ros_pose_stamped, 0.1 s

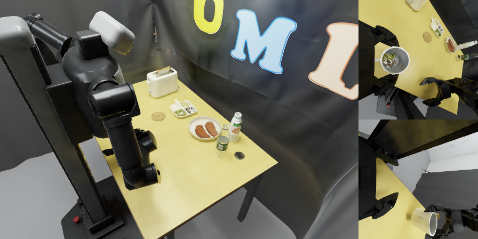R -24 106 47, -62 64 -45, 71 70 0, 92. L 49 310 110, 45 -44 -78, -80 -58 -14, 80. Camera -121 -832 962, 41 64 -65, 85 -53 0
right_pose: {position: {x: -0.0237, y: 0.1059, z: 0.0467}, orientation: {x: -0.329, y: -0.787, z: -0.203, w: 0.481}}
right_gripper: {position: 0.0922}
left_pose: {position: {x: 0.0489, y: 0.3098, z: 0.1099}, orientation: {x: 0.830, y: -0.448, z: 0.319, w: 0.090}}
left_gripper: {position: 0.0799}

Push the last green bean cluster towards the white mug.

right_pose: {position: {x: -0.0236, y: 0.1059, z: 0.0467}, orientation: {x: -0.329, y: -0.786, z: -0.203, w: 0.482}}
right_gripper: {position: 0.0924}
left_pose: {position: {x: 0.1435, y: 0.3262, z: 0.1432}, orientation: {x: 0.841, y: -0.389, z: 0.369, w: 0.071}}
left_gripper: {position: 0.0385}
